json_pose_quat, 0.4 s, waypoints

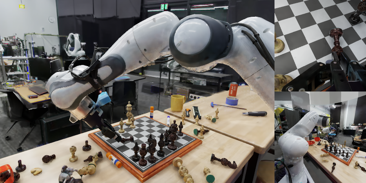R 574 90 54, -41 -59 -70, -88 47 11, 8. Camera 58 465 412, 72 -65 -24, -67 -74 3
{"arm": {"position": [0.574, 0.090, 0.054], "rotation": [0.356, 0.492, -0.780, 0.151], "gripper": 0.008}}

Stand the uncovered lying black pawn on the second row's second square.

{"arm": {"position": [0.561, 0.083, 0.104], "rotation": [0.350, 0.644, -0.679, -0.035], "gripper": 0.000}}
